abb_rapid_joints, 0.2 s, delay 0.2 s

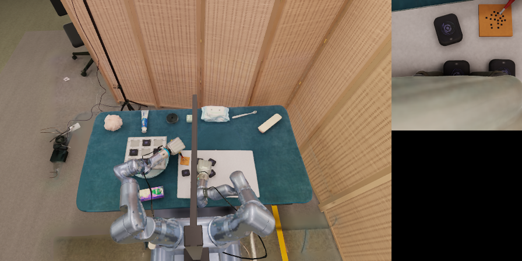R joints 66 -128 27 -78 -10 93 -53, 371 -29 20, 8 47 -88, 99 -16 0, 39, tips -19 94 121, -35 125 144, -32 80 87, -47 77 77, -62 78 66. L joints -69 -99 20 -50 69 52 11, 506 97 52, 18 -1 -98, 54 -84 11, 12, tips -2 96 111, 17 113 139, 24 77 98, 36 78 78, 52 78 69. Camera -129 -8 1287, 53 -1 -85, -3 -100 -1
T_ROB_R: MoveAbsJ [65.6,-128.3,26.8,-77.6,-9.6,92.6,-53.0], vmax, fine, tool0;
T_ROB_R: g_MoveTo 39.2;
T_ROB_R: Set_thumb [-19.5,93.5,120.5];
T_ROB_R: Set_index [-35.1,124.5,144.0];
T_ROB_R: Set_middle [-32.1,80.1,87.3];
T_ROB_R: Set_ring [-46.8,77.1,77.1];
T_ROB_R: Set_little [-61.7,78.0,66.5];
T_ROB_L: MoveAbsJ [-69.3,-99.3,19.6,-49.7,68.9,51.9,11.0], vmax, fine, tool0;
T_ROB_L: g_MoveTo 12.2;
T_ROB_L: Set_thumb [-2.0,95.7,111.0];
T_ROB_L: Set_index [17.4,113.2,138.9];
T_ROB_L: Set_middle [24.3,76.8,98.1];
T_ROB_L: Set_ring [36.2,77.7,78.4];
T_ROB_L: Set_little [52.0,77.9,69.5];

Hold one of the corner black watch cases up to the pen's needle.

T_ROB_R: MoveAbsJ [67.1,-128.3,25.1,-76.1,-7.8,92.0,-50.7], vmax, fine, tool0;
T_ROB_R: g_MoveTo 59.9;
T_ROB_R: Set_thumb [-20.7,90.1,124.3];
T_ROB_R: Set_index [-35.3,129.7,144.9];
T_ROB_L: MoveAbsJ [-68.9,-100.5,19.7,-48.3,69.1,52.0,10.8], vmax, fine, tool0;
T_ROB_L: g_MoveTo 0.0;
T_ROB_L: Set_thumb [-1.9,95.6,111.5];
T_ROB_L: Set_index [17.4,113.1,138.9];
